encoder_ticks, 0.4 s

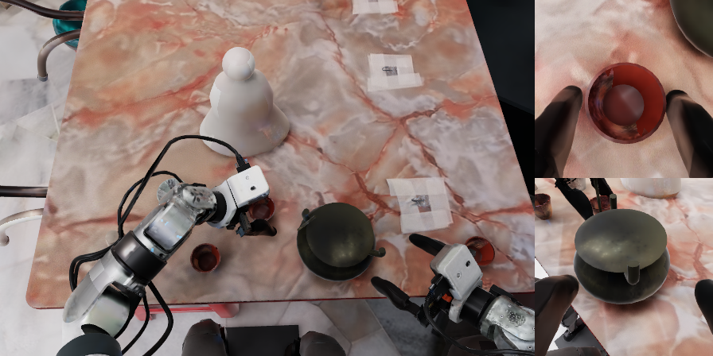R joints 48 -78 -12 -19 62 -11 34, 213 -209 446, 65 62 -43, 69 -72 0, 75. L joints -49 29 -43 8 -22 53 -41, 329 -9 359, 20 -61 -77, -94 -34 3, 60. Camera 76 -11 1059, 41 -1 -91, -3 -100 0
2594,1157,1907,1829,2759,1928,2439,75,1491,2375,1559,2143,1803,2650,1584,60

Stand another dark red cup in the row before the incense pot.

2594,1157,1907,1829,2759,1928,2439,75,1494,2376,1559,2137,1802,2652,1586,31
